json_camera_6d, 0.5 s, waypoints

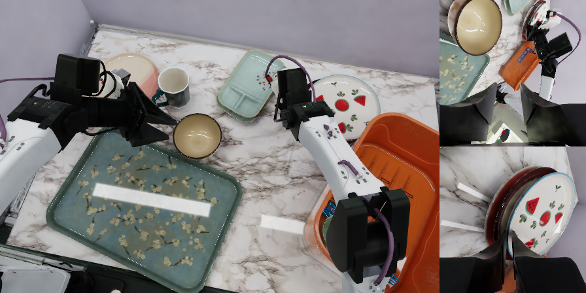R 247 -86 785, 35 -24 91, 72 -54 -42, 8. L -117 -44 610, 74 -4 67, 48 -66 -57, 43. Camera 751, -1 -36 -93
{"right": {"position": [0.247, -0.086, 0.785], "rotation": [-0.594, -0.804, 0.013, 0.725, -0.542, -0.425], "gripper": 0.008}, "left": {"position": [-0.117, -0.044, 0.610], "rotation": [-0.463, -0.749, 0.474, 0.481, -0.662, -0.575], "gripper": 0.043}}

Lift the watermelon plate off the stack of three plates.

{"right": {"position": [0.233, -0.092, 0.753], "rotation": [-0.599, -0.801, 0.015, 0.717, -0.544, -0.436], "gripper": 0.000}, "left": {"position": [-0.117, -0.044, 0.610], "rotation": [-0.464, -0.748, 0.474, 0.482, -0.662, -0.574], "gripper": 0.042}}
